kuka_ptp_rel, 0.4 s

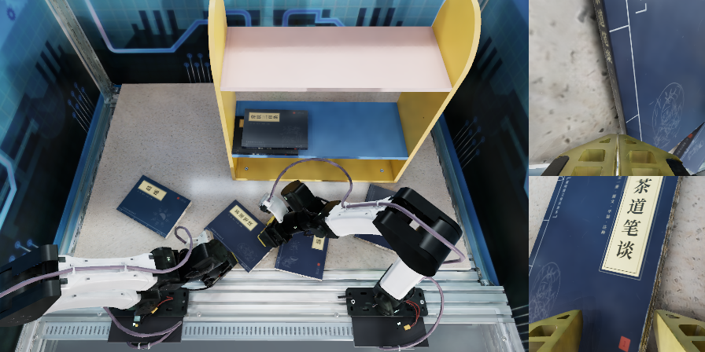R joints 47 94 35 7 -25 1, 189 3 22, 6 70 -72, 83 -43 -35, 44. L joints -69 57 11 -7 -7 -102, 101 95 12, 33 -51 -80, 45 -66 60, 0. Camera -167 -3 945, 50 1 -86, 0 -100 -1

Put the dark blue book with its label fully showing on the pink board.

R: PTP_REL {A1 2.25, A2 -5.00, A3 2.40, A4 -8.15, A5 3.61, A6 0.64}
R: GRIP(43.7)
L: PTP_REL {A1 -0.04, A2 0.27, A3 -0.13, A4 0.39, A5 -0.03, A6 -0.04}
L: GRIP(0.4)
